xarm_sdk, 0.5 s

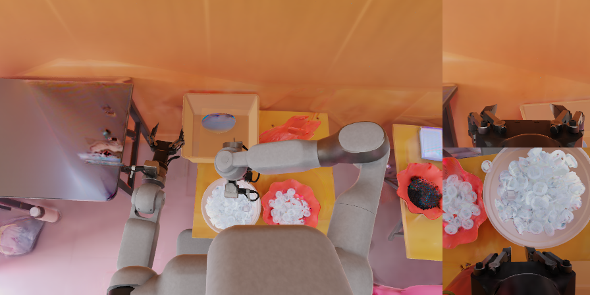R 361 -58 175, 8 -18 -98, 12 98 -17, 23. L 539 207 279, 96 -15 -26, -15 -99 1, 88. Camera 80 26 1328, 34 0 -94, -1 -100 0
right.set_servo_cartesian([360.8, -58.2, 174.9, -170.1, 5.6, 174.1])
right.set_gripper_position(218)
left.set_servo_cartesian([539.3, 207.0, 279.3, 178.3, -75.2, -7.0])
left.set_gripper_position(850)

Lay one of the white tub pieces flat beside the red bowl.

right.set_servo_cartesian([296.8, -58.8, 153.0, -167.2, 7.8, 173.4])
right.set_gripper_position(226)
